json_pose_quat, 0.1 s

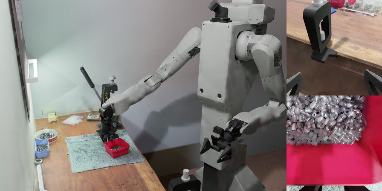R 581 -387 27, 0 0 -100, 99 -13 0, 28. L 445 238 176, 92 -1 -38, -1 -100 2, 89. Base. Head -58 50. Camera 1434 881 886, -63 -70 -34, -74 67 0
{"right": {"position": [0.581, -0.387, 0.027], "rotation": [0.001, -0.751, -0.661, 0.001], "gripper": 0.028}, "left": {"position": [0.445, 0.238, 0.176], "rotation": [0.009, 0.831, 0.001, 0.556], "gripper": 0.089}, "base": [0.000, 0.000, 0.000], "head": [-1.013, 0.865]}

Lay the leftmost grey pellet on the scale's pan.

{"right": {"position": [0.581, -0.388, 0.026], "rotation": [0.000, -0.752, -0.659, 0.001]}, "left": {"position": [0.446, 0.238, 0.176], "rotation": [0.009, 0.830, 0.002, 0.557]}}
